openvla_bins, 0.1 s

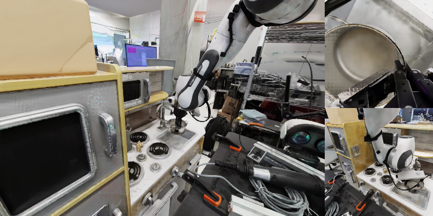R 89 136 809, -9 87 48, -10 47 -87, 6. Camera 544, 5 -93 -36

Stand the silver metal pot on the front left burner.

128 129 128 128 127 128 1
